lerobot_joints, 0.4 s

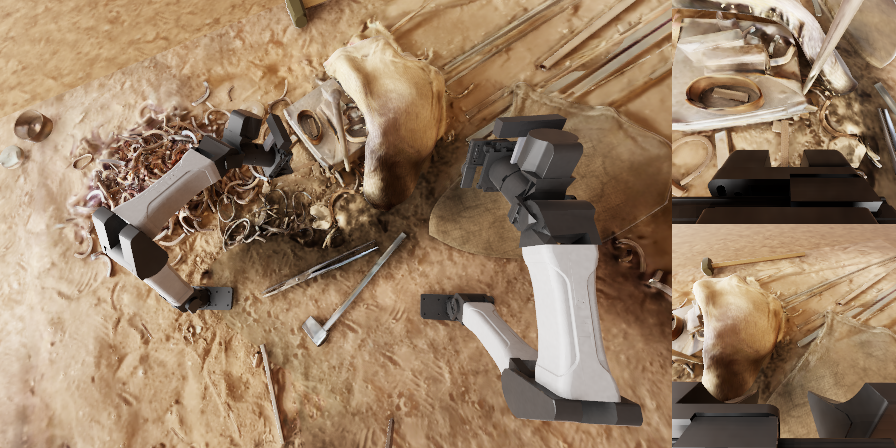R joints 1 71 71 -42 0 -1, 329 -382 209, 73 1 -69, 2 -100 1, 74. L joints -30 119 96 -37 25 24, 389 103 65, 18 -59 -79, -88 -45 14, 9. Camera 119 -126 794, 15 11 -98, 2 -99 -11
{"right_j1.pos": 0.7, "right_j2.pos": 71.4, "right_j3.pos": 70.6, "right_j4.pos": -42.4, "right_j5.pos": -0.2, "right_j6.pos": -0.8, "right_grip.pos": 100, "left_j1.pos": -29.5, "left_j2.pos": 119.1, "left_j3.pos": 95.6, "left_j4.pos": -37.1, "left_j5.pos": 24.9, "left_j6.pos": 24.1, "left_grip.pos": 12}

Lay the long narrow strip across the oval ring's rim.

{"right_j1.pos": 0.7, "right_j2.pos": 71.4, "right_j3.pos": 70.6, "right_j4.pos": -42.4, "right_j5.pos": -0.2, "right_j6.pos": -0.8, "right_grip.pos": 100, "left_j1.pos": -30.2, "left_j2.pos": 117.4, "left_j3.pos": 97.5, "left_j4.pos": -32.4, "left_j5.pos": 21.4, "left_j6.pos": 19.4, "left_grip.pos": 0}
